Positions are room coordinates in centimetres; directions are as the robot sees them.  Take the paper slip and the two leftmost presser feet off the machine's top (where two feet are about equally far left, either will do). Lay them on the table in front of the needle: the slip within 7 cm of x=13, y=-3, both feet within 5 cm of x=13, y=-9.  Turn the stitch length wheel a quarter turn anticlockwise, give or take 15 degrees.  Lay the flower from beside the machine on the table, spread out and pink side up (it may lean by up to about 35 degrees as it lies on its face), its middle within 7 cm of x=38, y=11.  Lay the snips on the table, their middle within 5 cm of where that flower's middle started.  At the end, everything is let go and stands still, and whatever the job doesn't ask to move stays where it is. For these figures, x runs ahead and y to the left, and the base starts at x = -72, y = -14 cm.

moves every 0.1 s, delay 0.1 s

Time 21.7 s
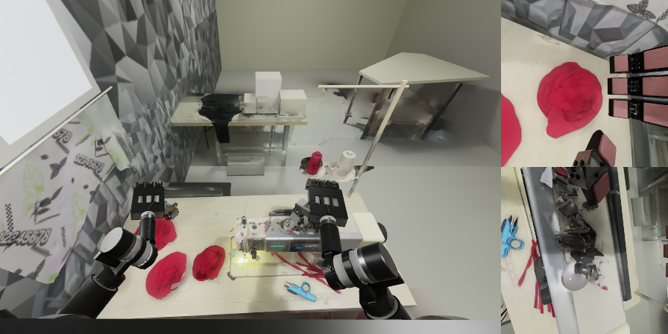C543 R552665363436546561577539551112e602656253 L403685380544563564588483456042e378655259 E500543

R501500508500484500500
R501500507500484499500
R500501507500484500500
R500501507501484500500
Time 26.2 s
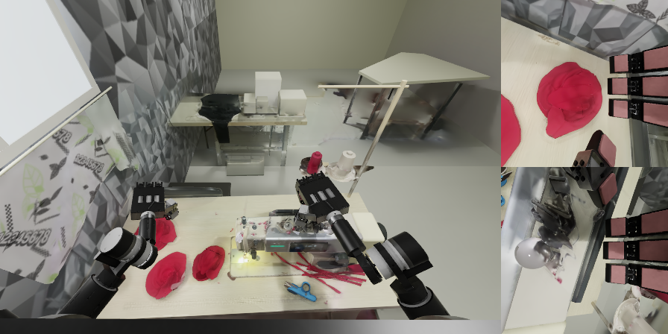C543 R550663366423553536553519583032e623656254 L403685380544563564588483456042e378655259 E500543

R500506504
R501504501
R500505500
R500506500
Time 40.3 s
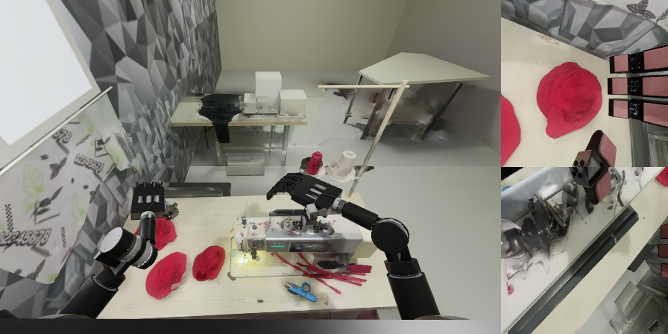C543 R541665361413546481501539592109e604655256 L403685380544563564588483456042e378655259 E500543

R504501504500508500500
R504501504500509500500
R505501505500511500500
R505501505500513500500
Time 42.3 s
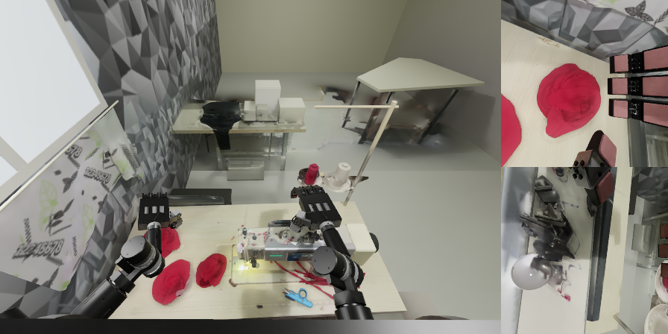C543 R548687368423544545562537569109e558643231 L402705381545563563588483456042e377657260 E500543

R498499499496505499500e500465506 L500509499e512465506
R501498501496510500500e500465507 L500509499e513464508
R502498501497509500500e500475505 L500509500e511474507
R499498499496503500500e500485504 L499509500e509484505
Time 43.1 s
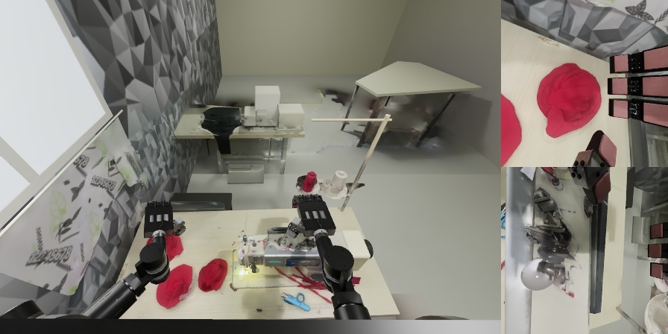C542 R548691370426546549566537566101e560637234 L402713382544563564588483456042e381651263 E500543

R497499497503485497489 L500504500
R497500496503484497490
R497501496503485497488
R499501499502491498500
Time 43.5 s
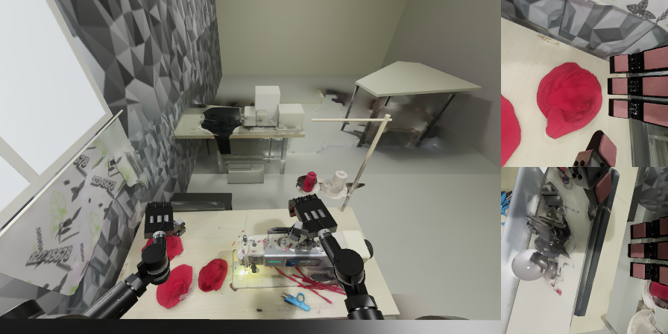C542 R546690368418547534551532579078e571644234 L402714382544563564588483456042e382651263 E500543

R500501499502492498489
R497500498503489498490e540515507
R499500498502490498500e539513508
R499501498502491498488
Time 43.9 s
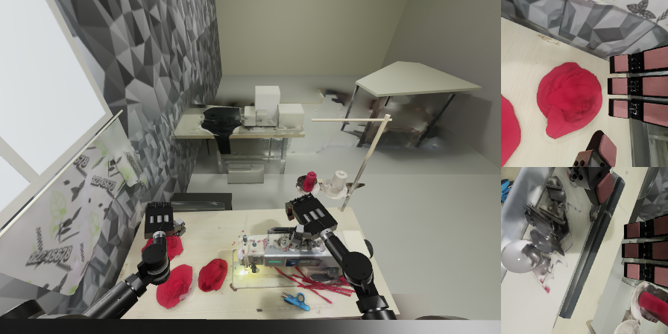C542 R544690367415548523540529587068e586650236 L402714382544563564588483456042e382651263 E500543

R498500499502491498489
R499500499502491498500
R499500499502492498500
R500501499501493498489
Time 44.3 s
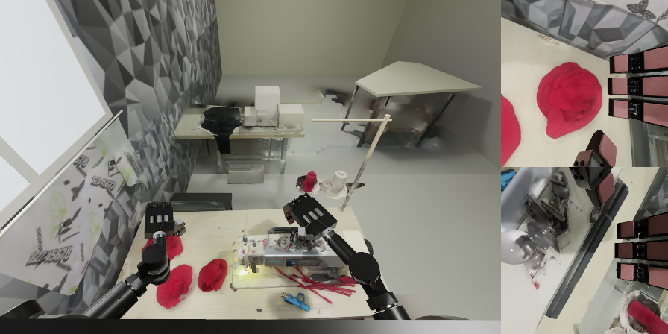C542 R543690367414549513528525592056e599653240 L402714382544563564588483456042e382651263 E500543

R499500499501494499489
R499499499502495499500
R499500499502494499500
R499500499501494499500
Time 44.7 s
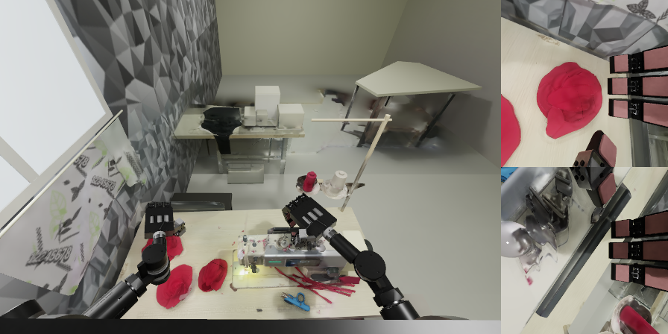C542 R543691366414551506520523595044e608654243 L402714382544563564588483456042e382651263 E500543

R500500500501496499500e509499507
R499500500501496499489
R499500499501494499489
R499500499501494499500
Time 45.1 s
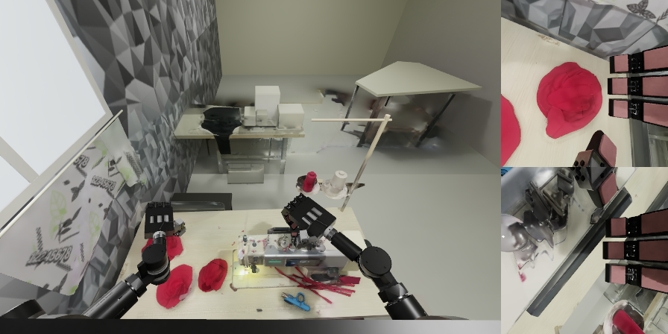C542 R542691366414552500513521597033e614653247 L402714382544563564588483456042e382651263 E500543

R499500499501495499500
R498500499501494499500
R499500499501495499500
hold
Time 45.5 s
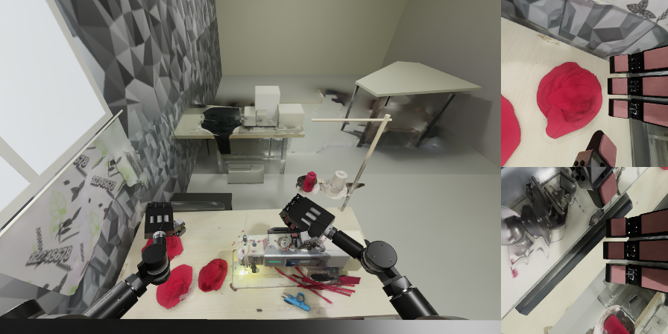C542 R541691365415553494505520598033e619653251 L402714382544563564588483456042e382651263 E500543

hold
hold
hold
R500504501
R500509501500502500500
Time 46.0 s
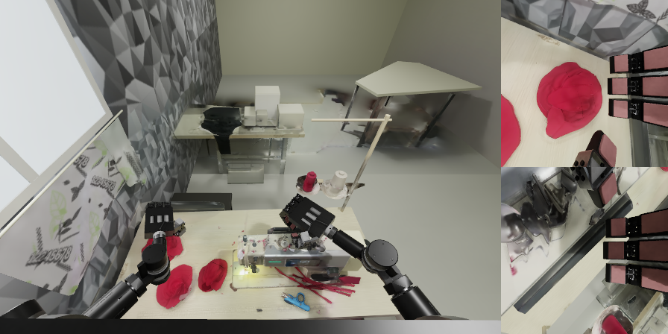C542 R541691365416553493504519598033e620652252 L402714382544563564588483456042e382651263 E500543

R500508501
R499505499
R500504500
R500504500
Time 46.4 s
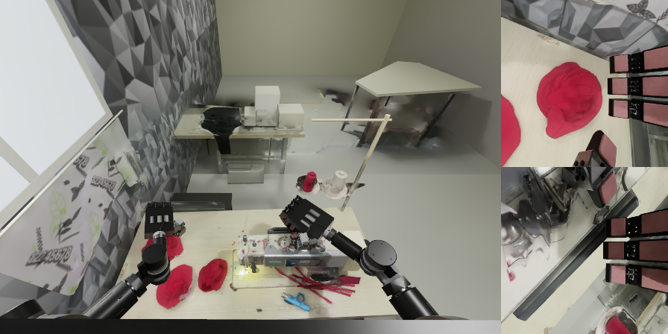C542 R541694365416553495506519598033e620653252 L402714382544563564588483456042e382651263 E500543

R500502501
R500501503
R500501504500500500496
R500501504
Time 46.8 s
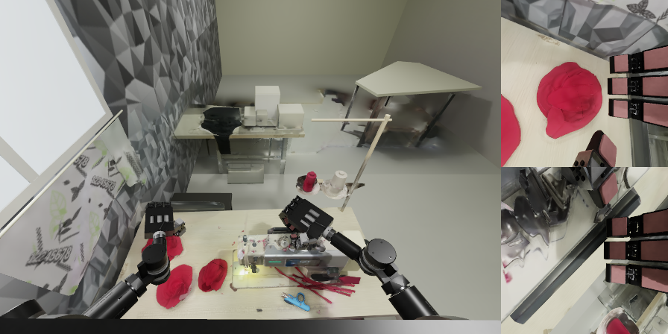C542 R541695366416553494506519598030e620652252 L402714382544563564588483456042e382651263 E500543

R500500504
R501500504
R501500504500500500495
R500500504500500500495
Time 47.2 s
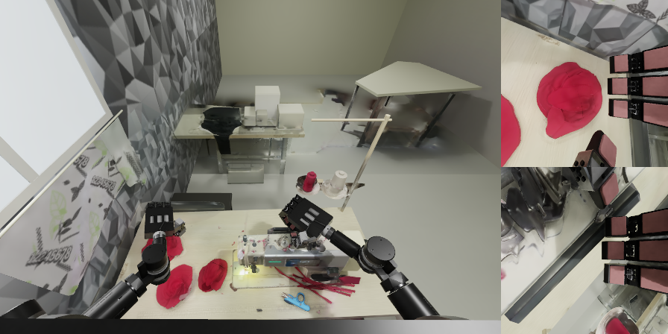C542 R541695368415553494506519598026e619652254 L402714382544563564588483456042e382651263 E500543

R500501503500500500492
R501501502500500500492
hold
hold
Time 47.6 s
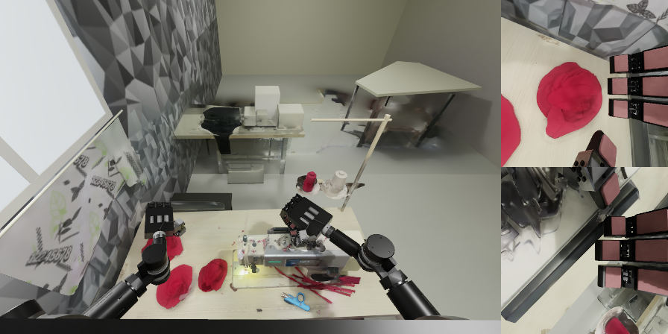C542 R541695369415553494506520598015e619652255 L402714382544563564588483456042e382651263 E500543

R500497500
R500493500
R500490497
R501490494
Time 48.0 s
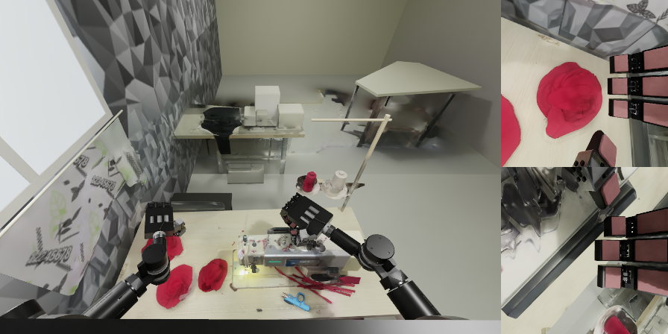C542 R541693369415553494506520598014e619652254 L402714382544563564588483456042e382651263 E500543

R501491492
R500491491
R500495495
hold
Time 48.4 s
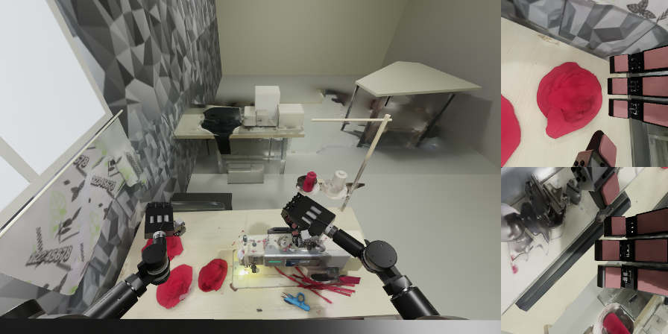C542 R541690365415553494506520598014e620653251 L402714382544563564588483456042e382651263 E500543

hold
hold
R497493480502497500500
R495485460503494499500
R492489453503493499500
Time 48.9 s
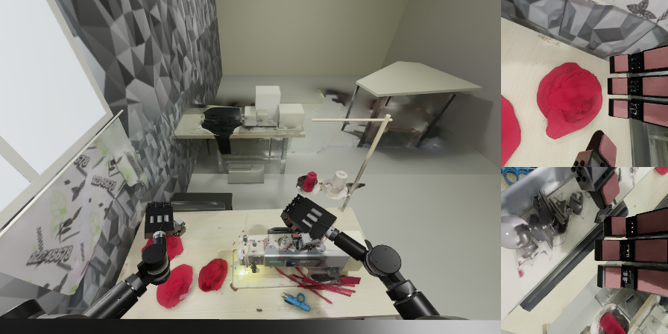C542 R540687360416553493503518598014e621653247 L402714382544563564588483456042e382651263 E500543

R489493454504494500500
R484499453503495501500
R481502453503495501500
R480503453503495502500
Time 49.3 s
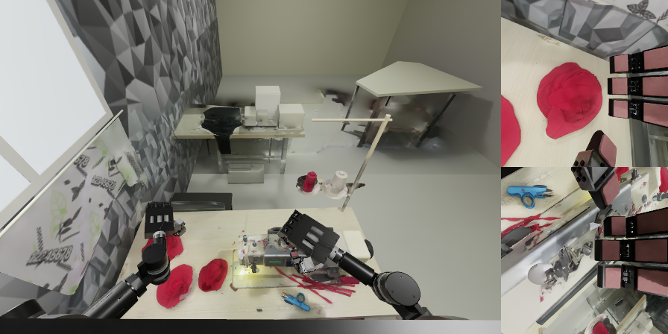C542 R535684340417554489494512599014e626653233 L402714382544563564588483456042e382651263 E500543

R480504453503496502500
R479506455503496502500
R477506457503495502500e500497478
R475511465502496502500e488498479
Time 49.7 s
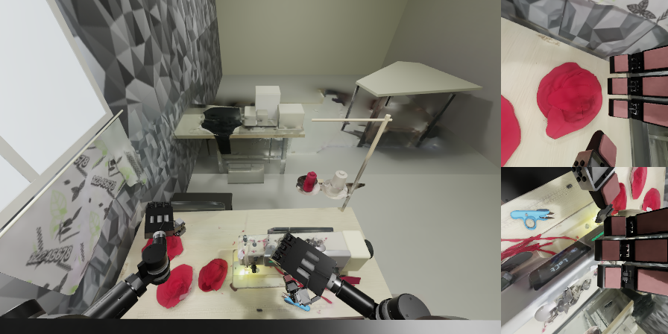C542 R525686321416553487487505599014e627652222 L402714382544563564588483456042e382651263 E500543

R473515471502498502500
R470519480502503502500
R467524486501506502500
R464528492500507502500
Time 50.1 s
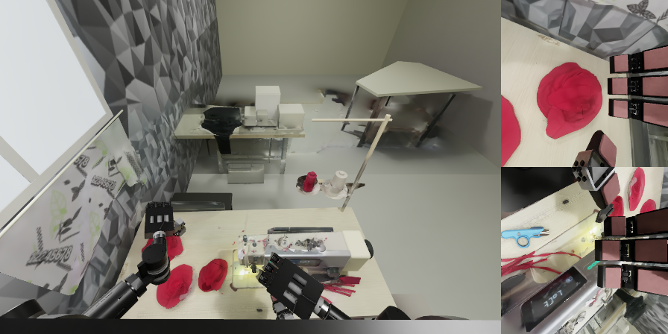C542 R514694311416553490487499599015e615651213 L402714382544563564588483456042e382651263 E500543

R463531497500508501500
R462532499500508501500
R461532500500507502500
R477518500499504502500
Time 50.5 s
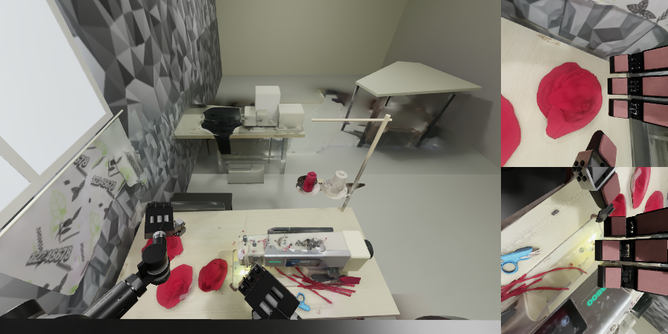C542 R498708310415553501499497600015e592648211 L402714382544563564588483456042e382651263 E500543

R493503500
hold
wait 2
R500503500e500503500 Le500503500
R500506500e500506500 Le499506499
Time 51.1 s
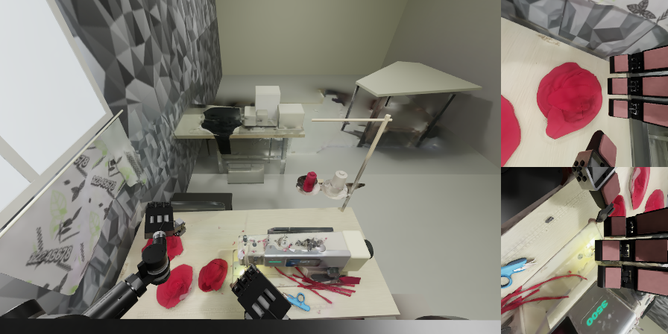C542 R495710310414551502501498600015e585647213 L402714382544563564588483456042e382652263 E500543

R500507500e500509499 Le498509498
R500509500e500509499 Le498510498
R500507500e500509498 Le497510498
R500508500e500509499 Le498510498
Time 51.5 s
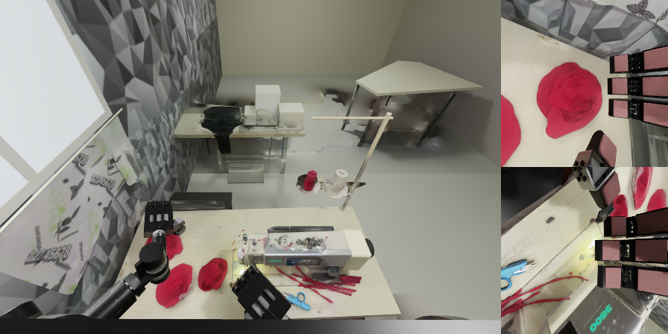C543 R496714304414551501500498600015e587651208 L403716375544563564588483456042e383655255 E500543

R500507500e500509499 L500497500e497509498
R500509499e500509499 Le497509499
R500508500e500509498 L500497500e497510498
R500509500e500509499 Le498510498
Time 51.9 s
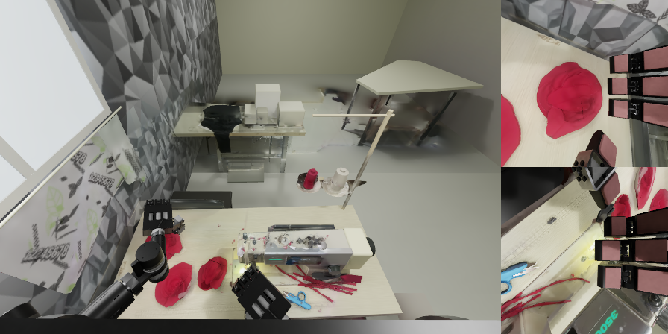C543 R496713309414551502501498600015e587649213 L403711381544563564588483456042e382653260 E500543

R500507500e500509498 L500497500e497510499
R500508499e500509499 Le497510499
R500507500e500509498 L500496500e498509499
R500509500e500509499 L500498500e498510499
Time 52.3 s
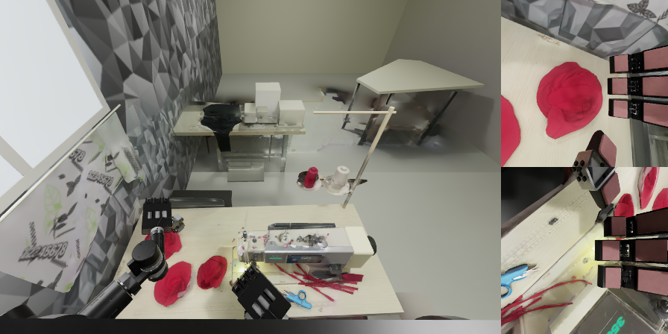C543 R497714306414551501500498600015e589651211 L403710377544563564589483457042e383655256 E500543

R500507500e500509498 L500496500e498510499
R500508500e500509499 Le498509499
R500507500e500509499 L500497500e498509500
R500509500e500509499 Le498509500
